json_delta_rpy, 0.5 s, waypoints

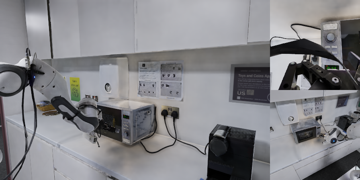R 680 -39 160, 86 -21 -48, 23 97 0, 88. Camera -96 -770 551, 80 59 -13, 59 -81 -1

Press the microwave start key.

{"arm": {"position": {"x": 2.4, "y": 0.9, "z": -0.2}, "rotation": {"roll": 0.1, "pitch": 0.1, "yaw": 0.3}}}
